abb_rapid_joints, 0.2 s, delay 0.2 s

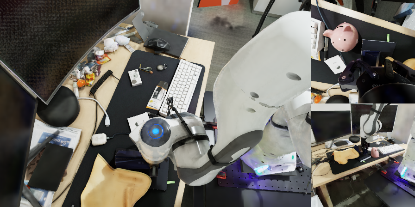R joints 3 7 6 -154 -7 161 12, 410 69 56, 1 0 -100, -3 100 0, 65. Camera 396 226 839, 3 -46 -89, -100 -6 0
MoveAbsJ [2.5,7.1,6.1,-153.8,-7.0,161.5,12.0], vmax, fine, tool0;
g_MoveTo 65.0;

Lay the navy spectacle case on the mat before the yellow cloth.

MoveAbsJ [2.5,-5.0,6.1,-153.8,-1.6,149.2,6.0], vmax, fine, tool0;
g_MoveTo 25.4;
